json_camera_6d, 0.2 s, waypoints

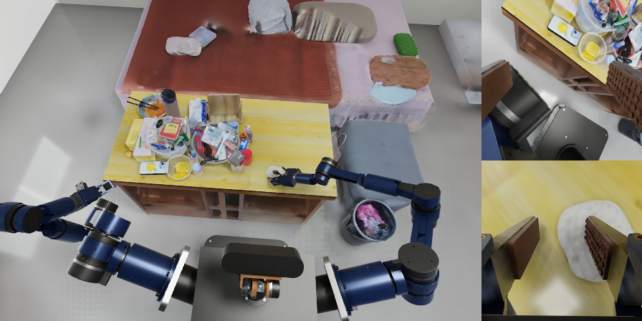R 162 78 1387, -50 0 87, 64 -68 36, 40. L -474 107 950, 4 -9 100, 84 -53 -8, 75. Camera 1300, 2 -46 -89
{"right": {"position": [0.162, 0.078, 1.387], "rotation": [-0.587, -0.735, -0.339, 0.639, -0.678, 0.364], "gripper": 0.040}, "left": {"position": [-0.474, 0.107, 0.950], "rotation": [-0.535, -0.843, -0.053, 0.844, -0.531, -0.077], "gripper": 0.075}}

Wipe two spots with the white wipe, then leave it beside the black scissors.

{"right": {"position": [0.157, 0.082, 1.399], "rotation": [-0.585, -0.738, -0.337, 0.641, -0.675, 0.366], "gripper": 0.040}, "left": {"position": [-0.474, 0.107, 0.950], "rotation": [-0.535, -0.843, -0.053, 0.844, -0.530, -0.078], "gripper": 0.075}}
